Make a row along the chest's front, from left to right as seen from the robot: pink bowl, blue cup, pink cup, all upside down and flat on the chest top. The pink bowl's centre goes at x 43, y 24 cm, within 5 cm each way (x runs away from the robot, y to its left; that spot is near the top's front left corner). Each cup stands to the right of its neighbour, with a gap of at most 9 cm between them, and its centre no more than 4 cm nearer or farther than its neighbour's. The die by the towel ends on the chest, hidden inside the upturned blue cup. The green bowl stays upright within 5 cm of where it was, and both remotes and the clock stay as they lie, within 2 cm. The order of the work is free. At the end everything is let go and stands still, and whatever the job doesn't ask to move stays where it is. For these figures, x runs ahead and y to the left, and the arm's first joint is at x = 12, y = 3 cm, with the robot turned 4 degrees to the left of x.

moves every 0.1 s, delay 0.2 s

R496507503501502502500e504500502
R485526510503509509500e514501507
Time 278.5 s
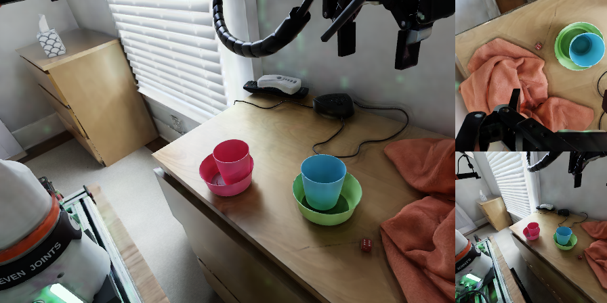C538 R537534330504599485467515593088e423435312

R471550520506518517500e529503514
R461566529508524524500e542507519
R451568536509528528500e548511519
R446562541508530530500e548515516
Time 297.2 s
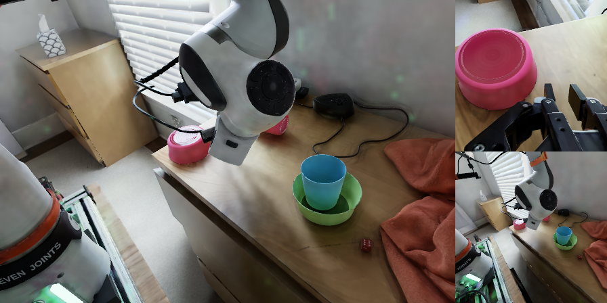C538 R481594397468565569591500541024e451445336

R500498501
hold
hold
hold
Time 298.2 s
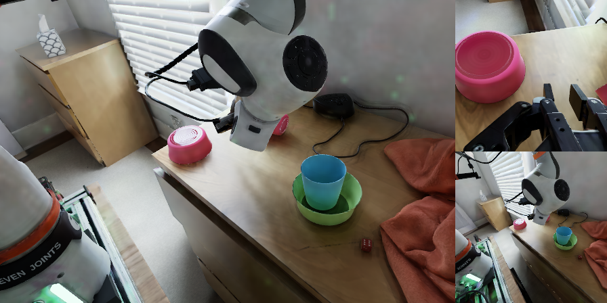C538 R489589397462564566586499551030e452446335

R536496502500491501540
R535497502499491501536
R534497503499491501528
R532498503500492500519
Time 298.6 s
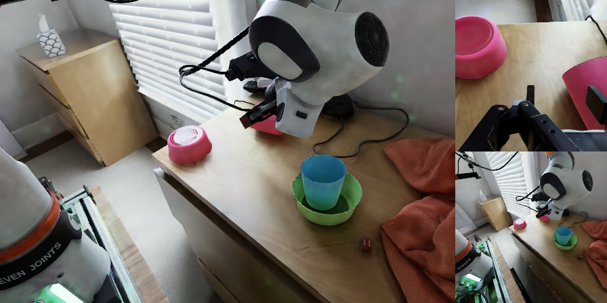C538 R503587398453565560579500562064e460451338

R520499501500495500510
R516500501500496501500
R515500502500495500500
R518500503500495500500
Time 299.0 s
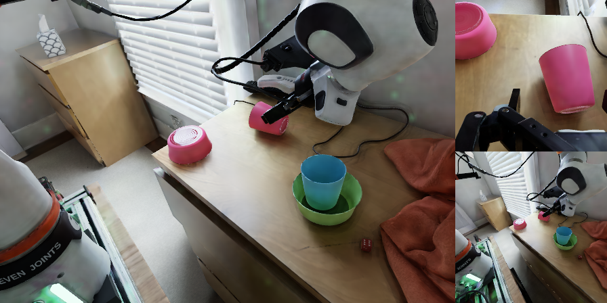C538 R514586399448565556573500568088e466457340

R514501502499497501500
R510501501499498501500
R507502503500497500500
R505504504500496500500
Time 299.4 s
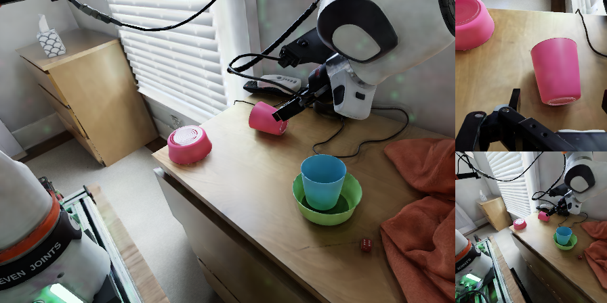C538 R520585399444565552569501573088e470461341

R504505505500495500500
R505505505500495500500
R505505505500496500500
R503504503
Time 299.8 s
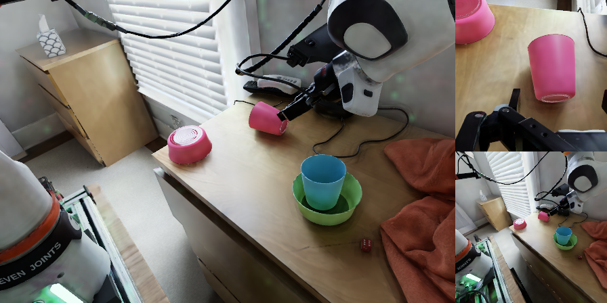C538 R522586401441565549564501577088e473465343

R501502502
hold
hold
hold
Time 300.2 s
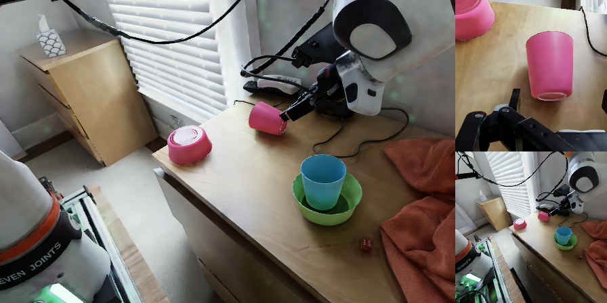C538 R523587402440565547562501578088e474467344

hold
R495507503
R490514506
R486521510
R485522512
R485520513
R485519513
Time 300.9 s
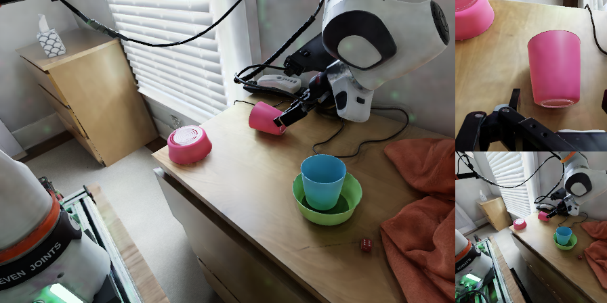C538 R519592404440564547562501578088e474468345

R487516511
R489514510
R495508505501500500460
R499504502500500500460
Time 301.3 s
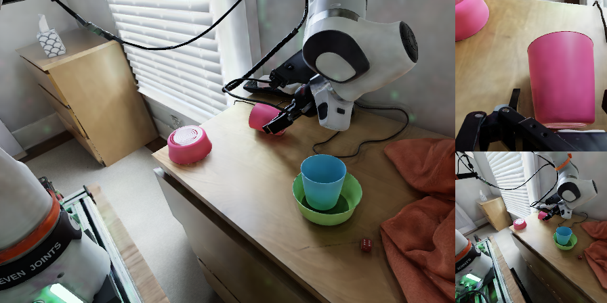C538 R512600409440564547562501578088e474470349

R502501500500500500460
R501500501500500500460
R500487500497500495460
R500475499493500491460
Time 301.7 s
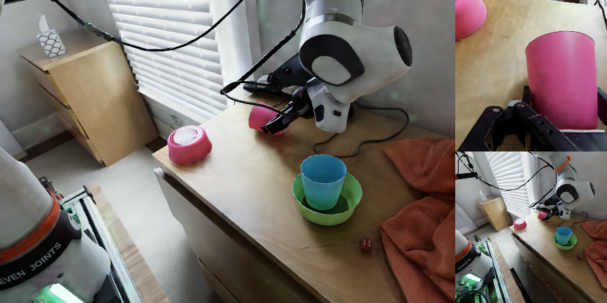C538 R511601410440564547562501578067e474471349

R498468500491500488460
R497475500490500488460
R499494497494500493490
R499500498
